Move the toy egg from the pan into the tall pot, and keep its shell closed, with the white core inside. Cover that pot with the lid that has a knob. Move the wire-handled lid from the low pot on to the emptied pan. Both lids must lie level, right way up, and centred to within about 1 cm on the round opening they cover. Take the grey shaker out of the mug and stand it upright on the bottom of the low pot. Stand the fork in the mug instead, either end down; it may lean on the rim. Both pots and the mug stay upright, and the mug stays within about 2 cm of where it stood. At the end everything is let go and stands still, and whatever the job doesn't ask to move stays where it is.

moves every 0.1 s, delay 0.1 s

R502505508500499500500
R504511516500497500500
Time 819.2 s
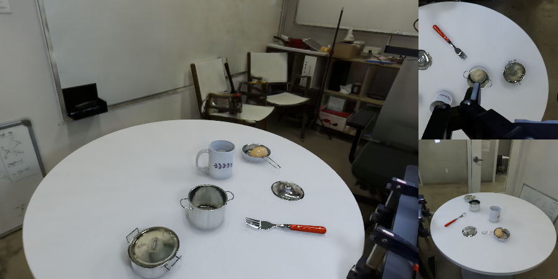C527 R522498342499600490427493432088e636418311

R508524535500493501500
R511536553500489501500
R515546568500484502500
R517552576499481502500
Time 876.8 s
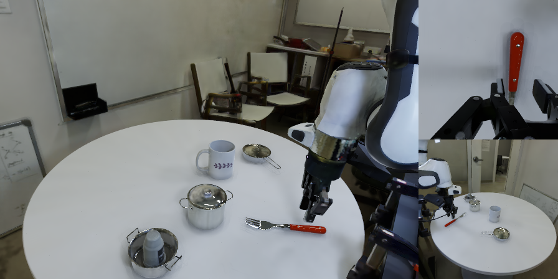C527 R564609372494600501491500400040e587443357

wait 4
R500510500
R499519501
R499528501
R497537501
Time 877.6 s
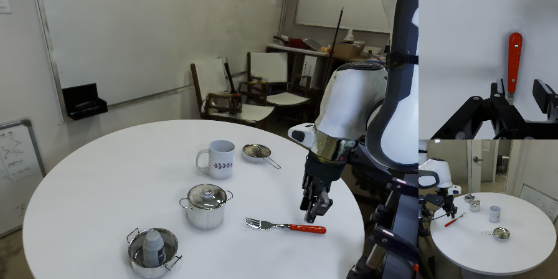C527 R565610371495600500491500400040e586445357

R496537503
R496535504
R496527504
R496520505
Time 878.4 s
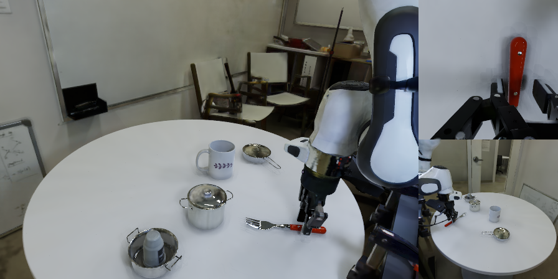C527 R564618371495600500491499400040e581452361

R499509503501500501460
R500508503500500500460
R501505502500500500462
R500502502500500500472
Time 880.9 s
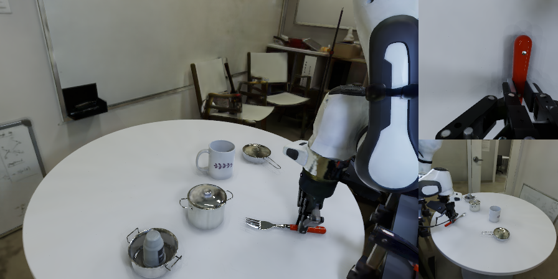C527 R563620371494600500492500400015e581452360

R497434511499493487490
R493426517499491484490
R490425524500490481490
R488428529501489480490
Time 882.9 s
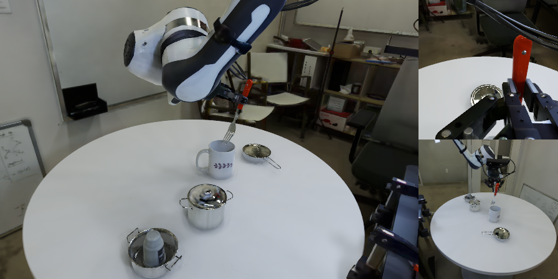C527 R528563434575541552557498418015e562468346

R496488513505500496490
R499482510504501497490
R500481509504501498490
R502483508504501498490
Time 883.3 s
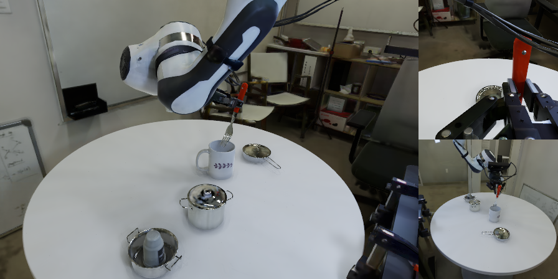C527 R527564436576538553558498418015e560473346

R503488506503501499490
R503494504
R502498502
hold
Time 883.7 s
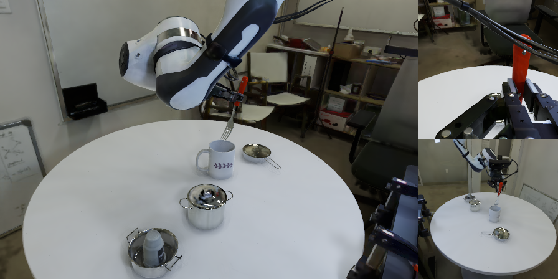C527 R527560437577536553557500418015e560473346

hold
hold
hold
hold
hold
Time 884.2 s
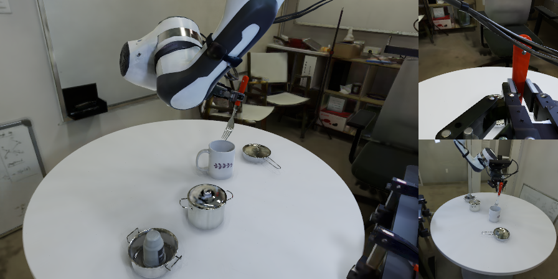C527 R527560438577536553557500418015e560473347

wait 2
R498509498
R497517497
R494530496
R492541496
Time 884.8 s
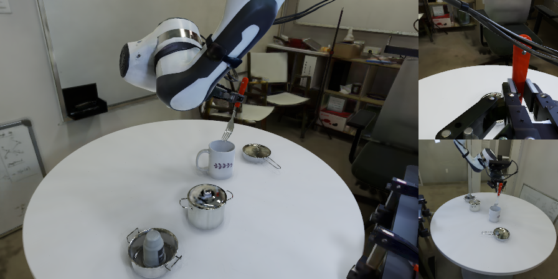C527 R527563436577536553557499418015e560475347

R489550497
R488554497
R487553497
R487551497
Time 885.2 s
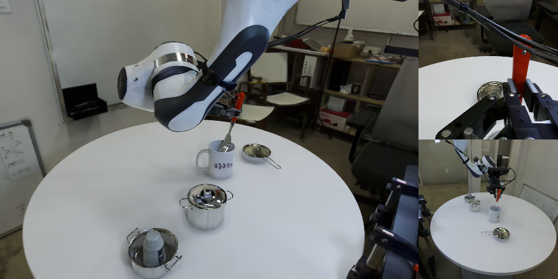C527 R525576435576535554558498419015e558484347

R489541497
R491531498500502502490
R493522498500502502490
R494517497500503502490
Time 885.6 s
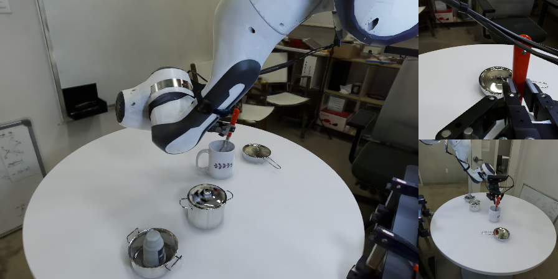C527 R523586435576535555559499419015e557494348

R496511497500503502490
R497508496
R498506496
R499504496
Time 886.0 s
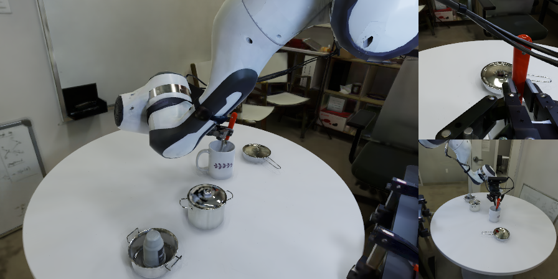C527 R522587435576536554558500419015e556497349

R500504496
R501504496
R501504497499501500518
R500503498500501500518
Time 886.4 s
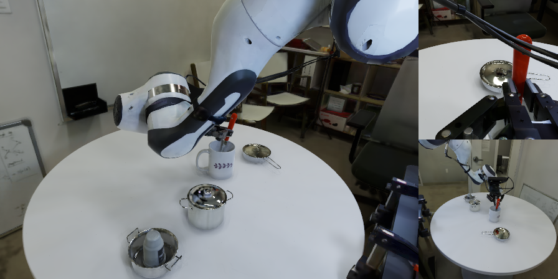C527 R522588434576537553557500418015e557498349

R500501499500500500518
R500500500500500500509
R495497495
R490493490
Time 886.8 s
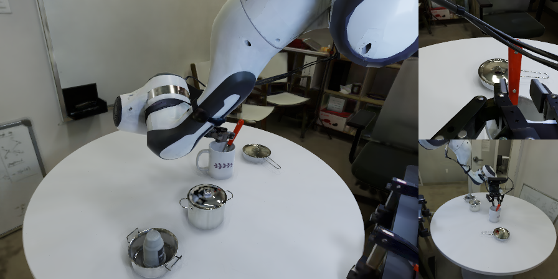C527 R522589434577537552557500418033e556499348

R481488481
R474483474
R474471475500499499540
R477460480500498499540
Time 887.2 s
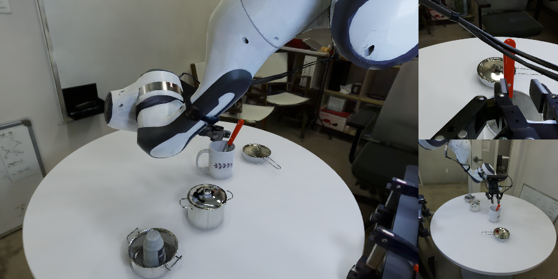C527 R516584428577537552556501417034e556498346

R483460492499498499540
R488462501498499499540
R494472505498499499536
R498482505498499498527
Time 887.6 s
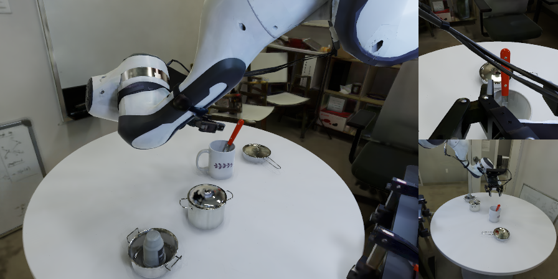C527 R511575426577537553556502417069e555497344

R501491503498499498519
R502494502498499498510
R501495502
R501495502
